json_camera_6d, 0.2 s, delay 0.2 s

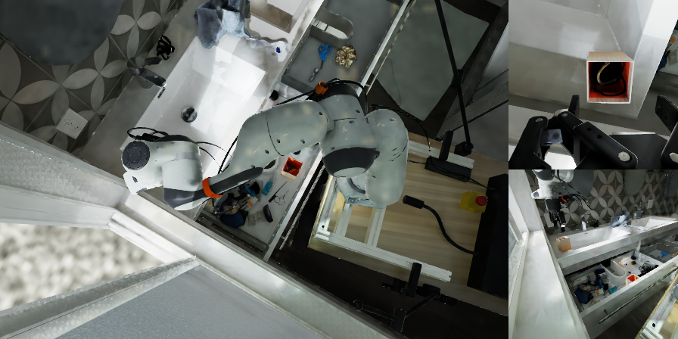R -267 42 1081, 1 21 98, 96 27 -7, 88. Camera 1194, 0 -21 -98
{"arm": {"position": [-0.267, 0.042, 1.081], "rotation": [0.278, -0.939, 0.201, 0.961, 0.270, -0.066], "gripper": 0.088}}

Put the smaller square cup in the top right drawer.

{"arm": {"position": [-0.268, 0.042, 1.097], "rotation": [0.278, -0.939, 0.201, 0.960, 0.271, -0.065], "gripper": 0.088}}
